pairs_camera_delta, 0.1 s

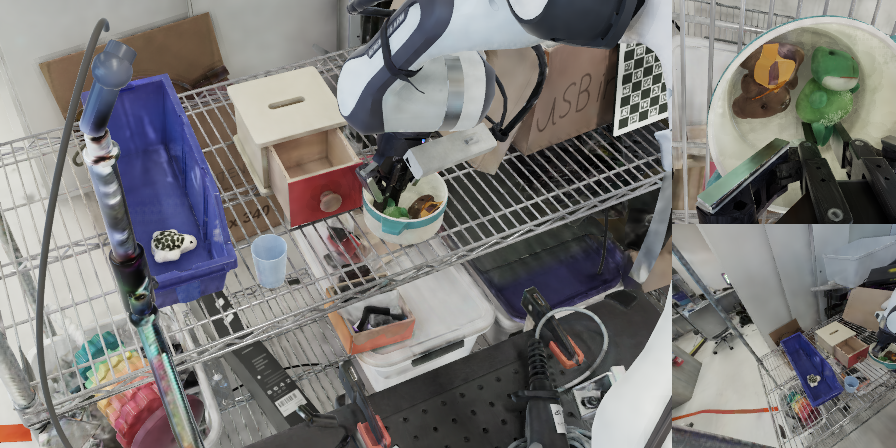R 76 -35 1181, -14 70 70, -80 34 -49, 20. Camera 856, 0 -69 -73

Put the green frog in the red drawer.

position x=+1 y=-2 z=-4 grip=-20
